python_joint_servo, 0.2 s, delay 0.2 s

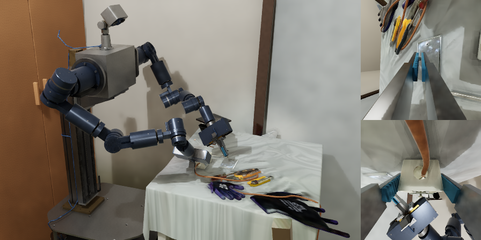R joints 142 -105 68 45 51 -72 -63, 499 -43 33, 7 76 -65, -100 9 0, 61. L joints -121 -98 148 -70 -4 52 35, 605 46 54, 57 -43 -70, -78 -3 -62, 5. Camera 994 -1677 871, -32 88 -34, 94 34 0
right.servo_j([2.470, -1.838, 1.191, 0.786, 0.895, -1.260, -1.096])
right.gripper.move(0.061)
left.servo_j([-2.120, -1.716, 2.585, -1.228, -0.074, 0.903, 0.604])
left.gripper.move(0.005)

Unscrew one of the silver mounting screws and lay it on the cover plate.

right.gripper.move(0.053)
left.servo_j([-2.157, -1.690, 2.581, -1.177, -0.227, 0.823, 0.893])
left.gripper.move(0.000)
